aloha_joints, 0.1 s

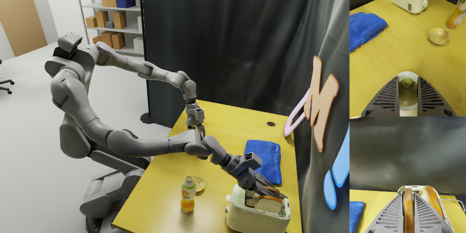R joints -24 -31 -21 -59 48 -39 -21, 708 -449 184, 81 -24 -53, -28 -96 0, 26. L joints 15 27 59 -86 -22 64 -42, 456 -23 80, 20 -45 -87, -91 -42 0, 47. Base. Camera 309 -1022 954, 0 83 -56, 100 0 0
[0.265, 0.473, 1.038, -1.502, -0.384, 1.112, -0.733, 0.39, -0.424, -0.541, -0.369, -1.032, 0.845, -0.689, -0.371, 0.22, 0.000, 0.000, 0.000]

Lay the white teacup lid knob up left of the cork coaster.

[0.265, 0.473, 1.036, -1.501, -0.380, 1.112, -0.733, 0.40, -0.423, -0.542, -0.372, -1.032, 0.839, -0.684, -0.369, 0.22, 0.000, 0.000, 0.000]
